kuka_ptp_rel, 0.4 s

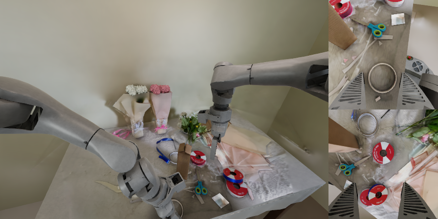R joints 49 -38 -109 -90 52 -79 44, 514 -234 144, -6 -9 -99, 85 -53 -1, 119. L joints -42 37 130 -133 -103 29 38, 306 -12 24, 15 -32 -94, -91 -42 -1, 99. Base. Camera 48 26 667, 85 0 -52, -1 -100 -1

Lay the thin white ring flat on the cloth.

R: GRIP(118.8)
L: PTP_REL {A1 1.39, A2 0.53, A3 -0.40, A4 0.46, A5 0.96, A6 0.43, A7 -0.28}
L: GRIP(93.5)
